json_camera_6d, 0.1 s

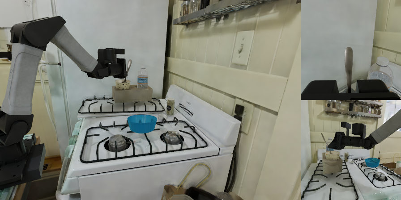R -140 -142 897, 33 -27 90, 94 15 -30, 6. Camera 367, 4 -95 -31
{"arm": {"position": [-0.140, -0.142, 0.897], "rotation": [0.053, -0.952, -0.302, 0.942, 0.148, -0.300], "gripper": 0.006}}

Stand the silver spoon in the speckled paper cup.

{"arm": {"position": [-0.143, -0.129, 0.907], "rotation": [0.045, -0.953, -0.298, 0.948, 0.135, -0.287], "gripper": 0.000}}
